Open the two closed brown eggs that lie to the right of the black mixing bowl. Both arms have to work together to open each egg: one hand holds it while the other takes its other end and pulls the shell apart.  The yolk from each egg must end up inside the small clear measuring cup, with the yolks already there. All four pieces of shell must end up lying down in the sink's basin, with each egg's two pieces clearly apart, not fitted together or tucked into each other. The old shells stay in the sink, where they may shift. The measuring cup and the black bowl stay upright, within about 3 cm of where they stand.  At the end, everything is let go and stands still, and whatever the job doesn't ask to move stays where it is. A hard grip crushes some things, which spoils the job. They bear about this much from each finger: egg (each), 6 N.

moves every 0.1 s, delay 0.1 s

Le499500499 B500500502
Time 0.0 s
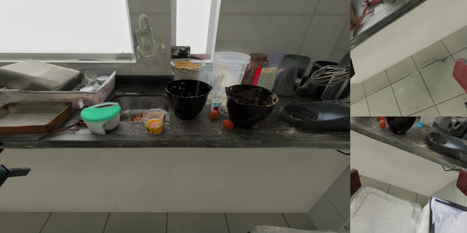C534 R620558285498552585594472520086e677555190 L402583318504576565586530459086e376597284 E500534

L500503501499500499500e497502498
L498504503500499498500e492503495
L496505504500497498500e487503492
L494505505499496497500e483503490
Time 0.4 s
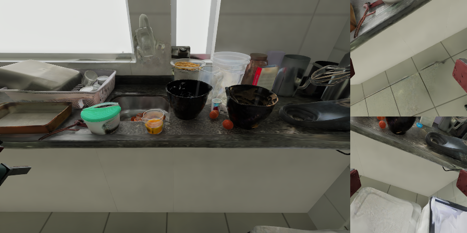C534 R621558285498552586594472520086e677555190 L401582319505575566587529461086e373597282 E500534

L491505507500496496500e479503488
L489506508500496496500e475504484
L488507509500495495500e472502481
L486506510501494495500e469500479
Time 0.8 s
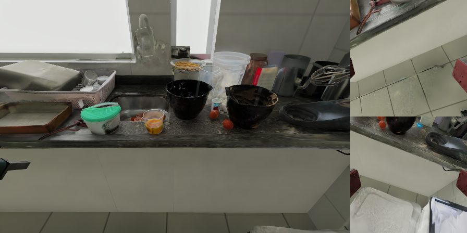C534 R621558285498552586594472520086e677555190 L397583323504574567591525467086e364597276 E500534

L483505511502493495500e467498476
L481504512502493495500e466495473
L479502512502493495500e465492471
L478500512503493494500e465488469
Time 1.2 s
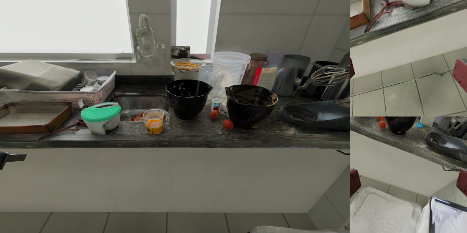C534 R621558285498552586594472520086e677555190 L389584328503570571596519478086e350595266 E500534

L478498512504493495500e465485467
L478495512505494495500e467480466
L478491513506495495500e469475465
L479489513506495496500e471470466
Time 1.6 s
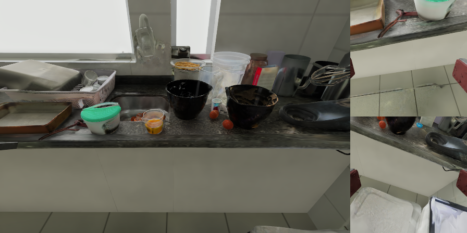C534 R621558285498552586594472520086e677555190 L380580334501563577599512488086e335587252 E500534

L482486512506496497500e474464467
L486482512506498497500e478460469
L490478512507500497500e482457470
L495476512507501497500e487454472
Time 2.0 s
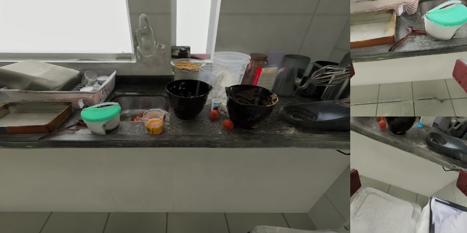C534 R621558285498552586594472520086e677555190 L373571339501554584599508493086e325571239 E500534

L501475512507502498500e492450477
L509473512507504498500e497448481
L517473511506507498500e502446485
L525474510505508499500e507446489
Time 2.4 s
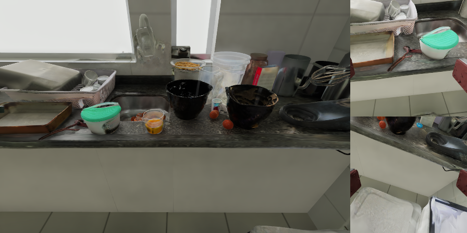C534 R621558285498552586594472520086e677555190 L376558344508543590599506489086e323549229 E500534

L533478509504510499500e512444494
L540479507503512499500e516446498
L546481505502512498500e521449502
L554487503501514498500e525452507
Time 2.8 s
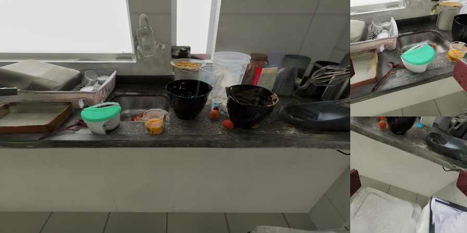C534 R621558285498552586594472520086e677555190 L392547348523537590596506473086e328527226 E500534

L559492500499515499500e528455510
L562497496497516498500e531459513
L564502492496516498500e532463515
L564506489495516498500e534467516
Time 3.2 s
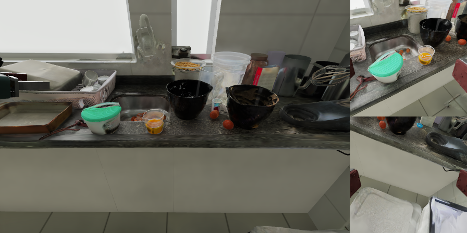C534 R621558285498552586594472520086e677555190 L414543347542536583589504454086e338509229 E500534

L564510485494517498500e535472517
L562513482493516498500e534477518
L558515479493516499500e534480518
L554516477491514498500e533484517
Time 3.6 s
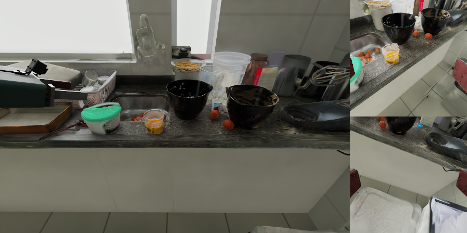C534 R621558285498552586594472520086e677555190 L442545340562541567574497433086e353497236 E500534

L549517476491513498500e531487517
L544516476492512498500e528490516
L538515477492511498500e525493514
L532514479493509498500e522495513
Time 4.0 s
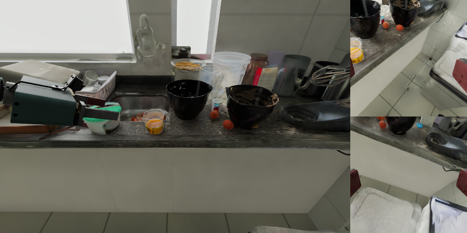C534 R621558285498552586594472520086e677555190 L466553328576547545557486419086e367490243 E500534

L526512482494507499500e519496510
L520509485494506499500e515498508
L513506490496504499500e510499506
L507503495498502499500e505500504
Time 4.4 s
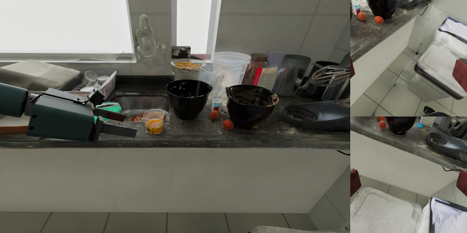C534 R620558285498552586594472520086e677555190 L475557321581549534548478415086e375488247 E500534

L502501499e501501502
hold
L499499502
L499499502
L499500502
hold
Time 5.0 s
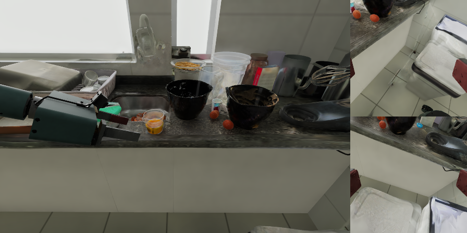C534 R620558285498552586594472520086e677555190 L477558320581549531546477414086e376488248 E500534

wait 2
B504503499
B508506499
B512509498
B514511498
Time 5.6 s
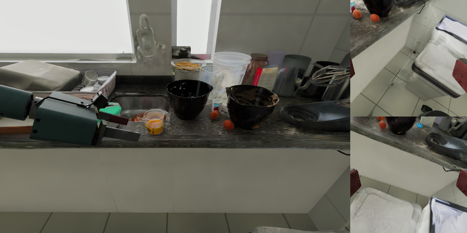C534 R620558285498552586594472520086e677555190 L477558320581549531546477414086e376488249 E500534

B515512498
B515512498
B515511498
B515511498
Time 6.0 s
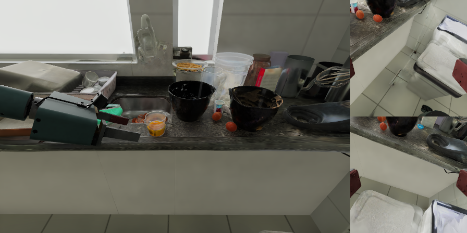C533 R619555287497552586594472520086e676553192 L476555321581549531547477415086e375485250 E500534

B515511498
B515511498
B515512498
B515512498
